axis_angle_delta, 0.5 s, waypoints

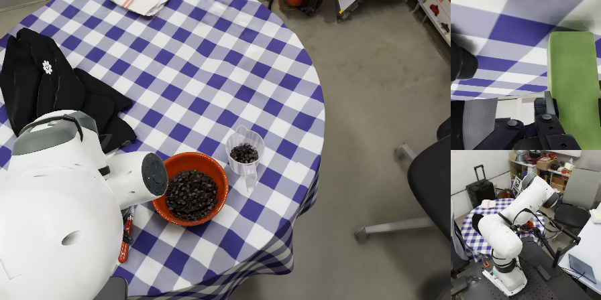R 366 -118 61, 14 80 -59, -98 18 1, 30. Camera 81 -487 822, 44 -2 -90, -6 -100 0

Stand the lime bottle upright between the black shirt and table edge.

position: -0.1 -0.1 -0.5; rotation: -0.42 0.30 0.85 0.2; gripper: 0.0
